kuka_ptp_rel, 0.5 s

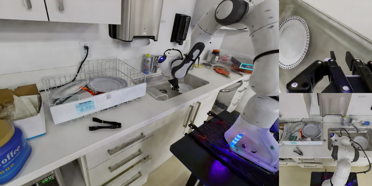R joints -17 38 9 -113 -63 129 9, 541 -201 158, -13 -62 -77, -55 69 -46, 28. Camera -38 701 669, 66 -56 -50, -60 -79 9

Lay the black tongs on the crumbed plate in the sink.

PTP_REL {A1 0.86, A2 -3.92, A3 2.79, A4 -4.72, A5 2.54, A6 2.20, A7 -0.15}
GRIP(27.9)
